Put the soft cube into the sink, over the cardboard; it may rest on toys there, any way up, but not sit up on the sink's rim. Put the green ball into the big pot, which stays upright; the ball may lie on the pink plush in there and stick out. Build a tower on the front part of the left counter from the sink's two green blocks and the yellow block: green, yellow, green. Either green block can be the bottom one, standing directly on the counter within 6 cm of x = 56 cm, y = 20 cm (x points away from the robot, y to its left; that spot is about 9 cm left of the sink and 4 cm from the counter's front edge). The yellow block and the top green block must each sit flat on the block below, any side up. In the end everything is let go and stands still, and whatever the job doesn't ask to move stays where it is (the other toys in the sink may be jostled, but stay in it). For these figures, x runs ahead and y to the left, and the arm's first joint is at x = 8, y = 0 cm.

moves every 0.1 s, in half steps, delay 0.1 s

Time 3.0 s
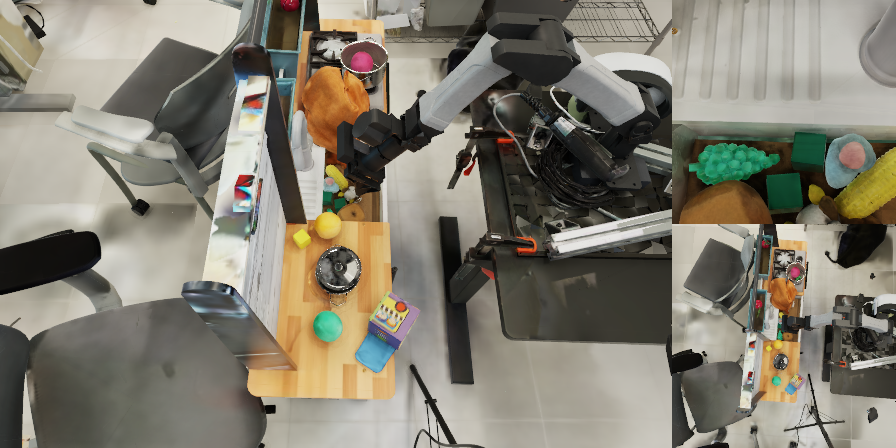C563 R516730394440580497500503600043

R506504498
R504502500
R506502500
R504502502
R506502500
R506502500
R504502500
hold
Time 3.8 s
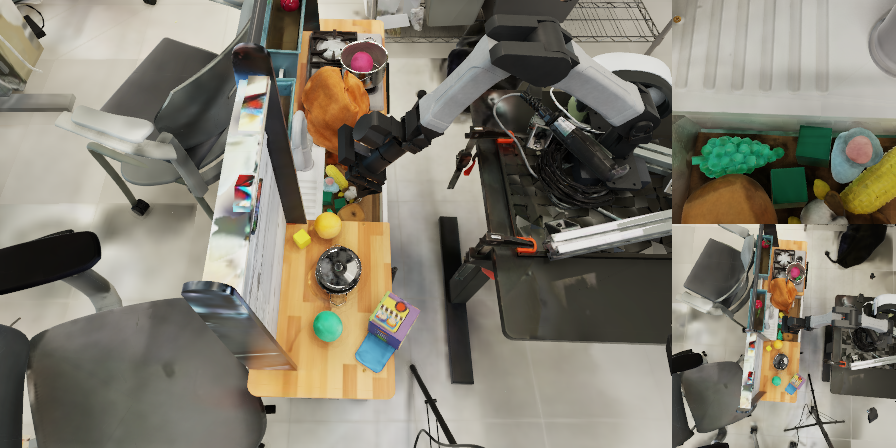C563 R517731393441581496499504600043

hold
hold
R490534505500496496500
R481570509498494492500
R463592510498492492500
R455594509496490492500
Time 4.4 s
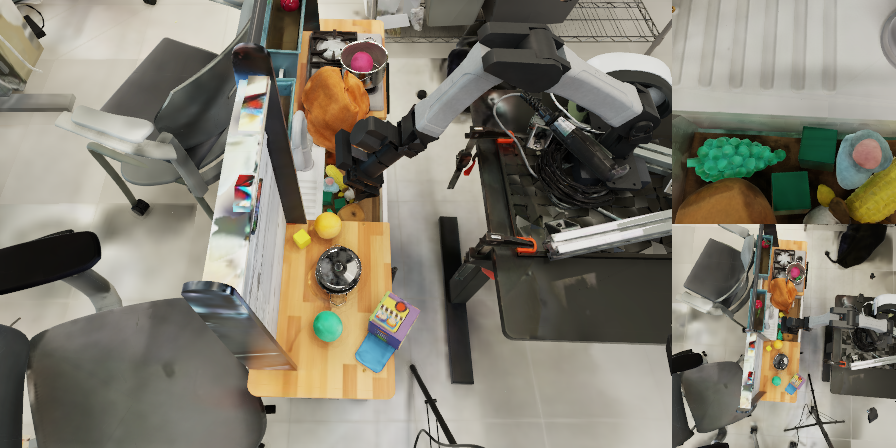C563 R514740393442581495496504600043

R464578506498492492500
R469566510498494494500
R504578506501496488500
R508588500501498490500
R510580497504500492500
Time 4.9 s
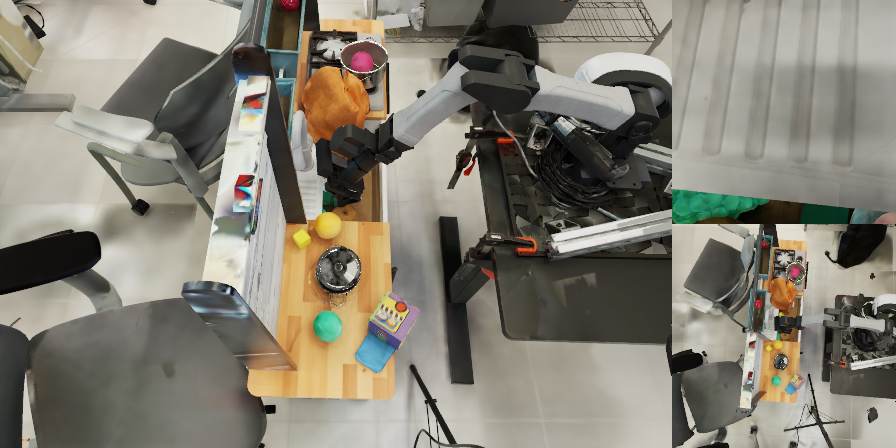C563 R502746394438578491492506600043

R520562495503500488500
R532552494503500484500
R536546494501500482500
R539544492501500482500
R539544492501500482500
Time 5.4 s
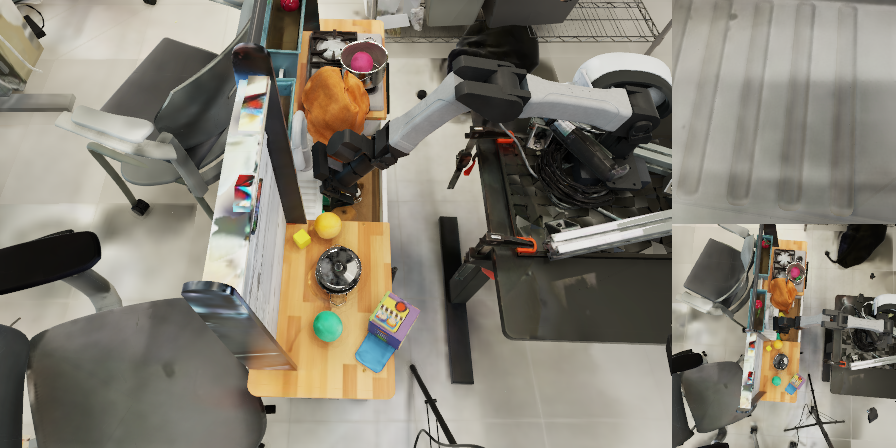C563 R500748395436576491493505600043

R539544492501500482500
R539544492501500482500
R539540492501500482500
R541538492501500482500
R541536492501500482500
R541536492499498482500
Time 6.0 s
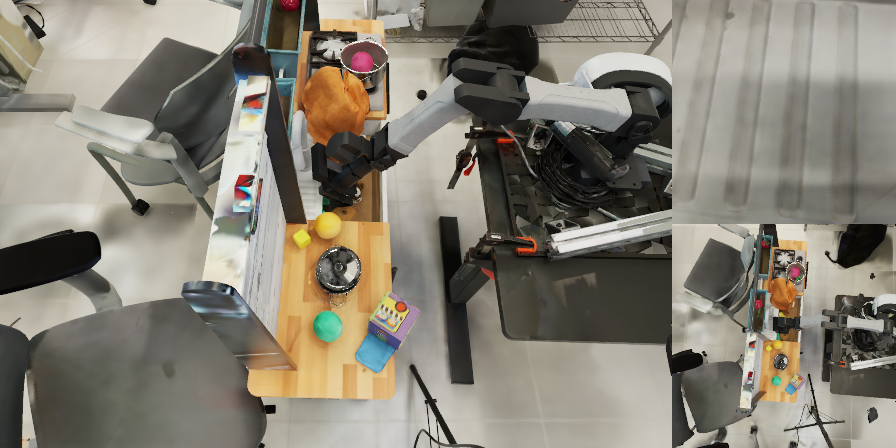C563 R499749395436577493493504600043

R541534492499498484500
R541534492497498484500
R541534492497498484500
R539534492497498484500
R541534492497498484500
R541534492497498484500
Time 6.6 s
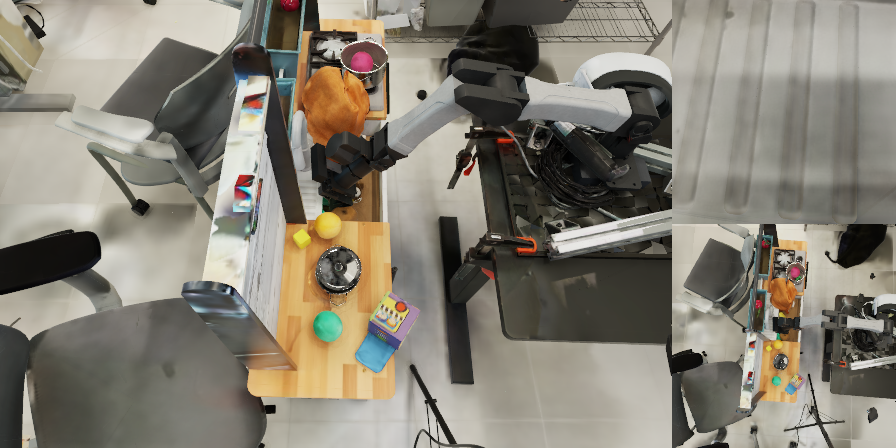C563 R499749395437577493493504600043

R541534492497498484500
R541534492497498484500
R500500500500500500500
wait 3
R502480500500502502500
R500458500502504504500
R516462497500506500500
R528468494500508496500
R530470494498510496500
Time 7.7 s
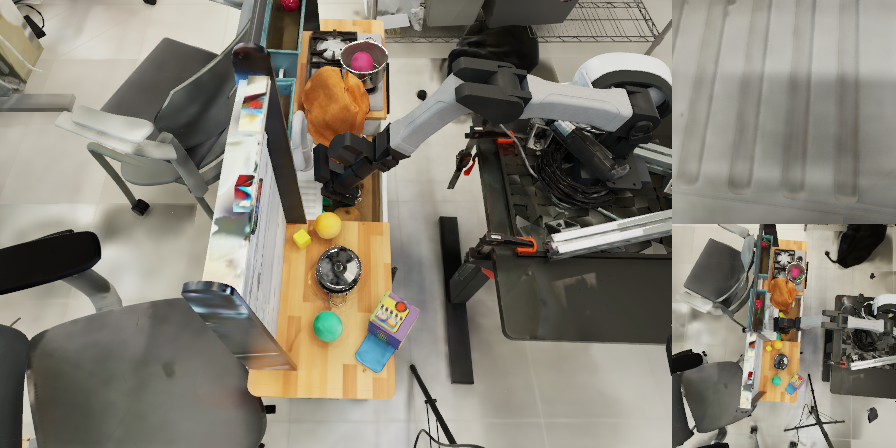C563 R503749395438578495495502600043

R531470492498510498500
R531460490496508500500
R529446490496506502500
R506424496498506508500
R484406503497506516500
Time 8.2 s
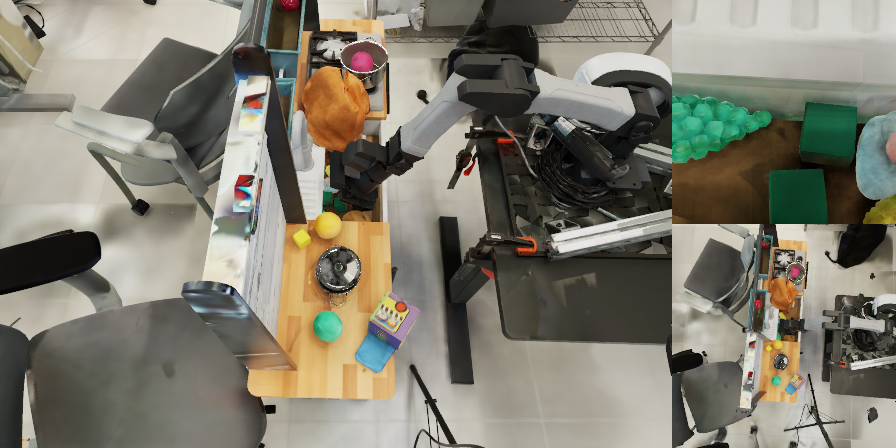C563 R517753394448585498498502600043

R456400503497506522500
R454406501497502520500
R446416501497502522500
R444418503497502522500
R444418503497502522500
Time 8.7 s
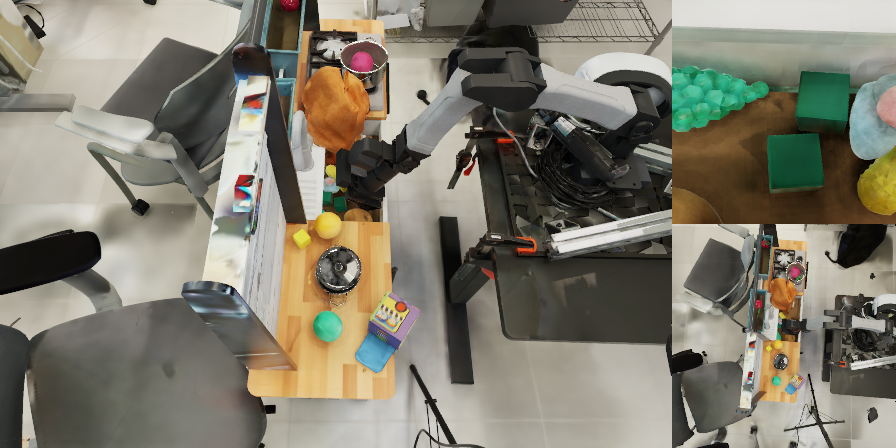C563 R520751394449586498500502600043

R444418503497502522500
R444420503497500522500
R442426503497500522500
R444436503499500520500
R456454503499502516500
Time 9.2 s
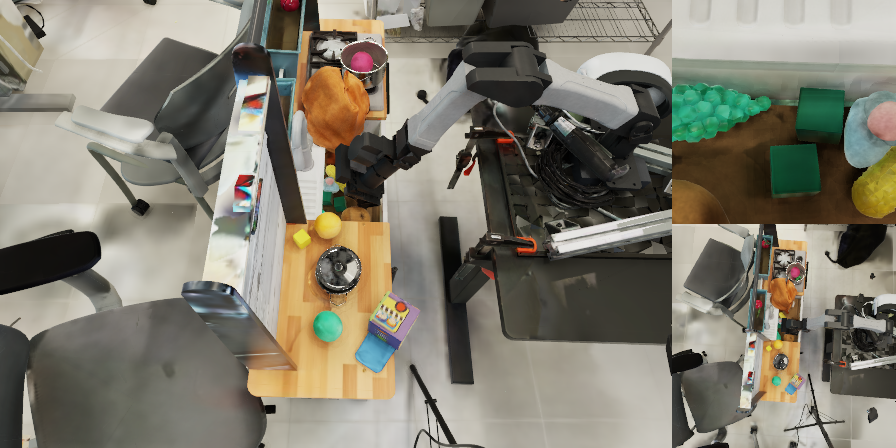C563 R517744394446584498500502600043

R470474502497502512500
R482490503498500508500
R486496503498502506500
R486496501500500506500
R488496499
